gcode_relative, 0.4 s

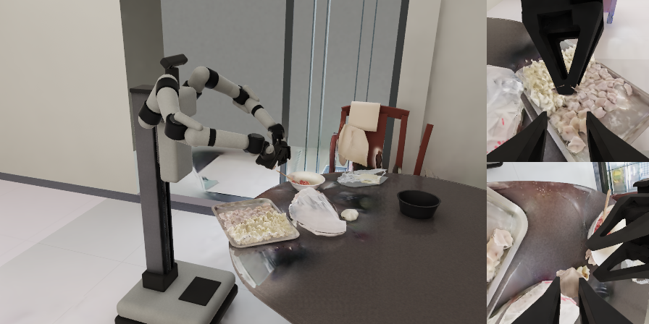R 451 -45 191, -2 64 -77, 27 74 61, 15. L 451 2 187, 3 -95 -30, -100 -3 0, 34. Camera 906 -1659 820, -32 88 -34, 94 34 0

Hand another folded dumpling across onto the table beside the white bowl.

T1 G91 G1 X0.0 Y-0.3 Z-0.4 A0.0 B0.0 C0.0 S13.1
T2 G91 G1 X0.1 Y-9.1 Z-1.0 A-0.1 B0.1 C0.1 S35.0
